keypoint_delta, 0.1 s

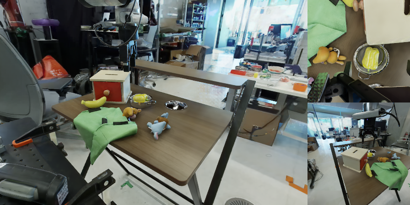R -93 169 712, 1 100 0, 15 0 99, 88. Camera 323, 1 40 91, 100 -3 0

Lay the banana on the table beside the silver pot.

R458499479530499494489499506
